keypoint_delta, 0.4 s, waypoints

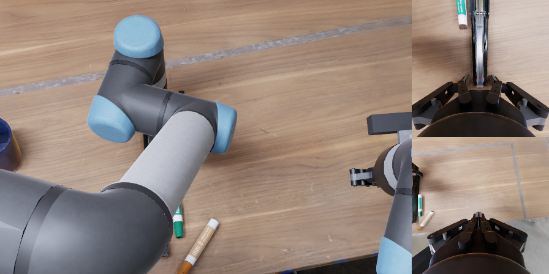R 274 947 395, -2 95 30, 100 -1 8, 1. L -107 1122 590, 0 100 0, -100 0 -9, 54. Camera 1138, 0 90 44, 100 0 0

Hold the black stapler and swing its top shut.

R500500500505500500496500500 L500495500504501501495501500
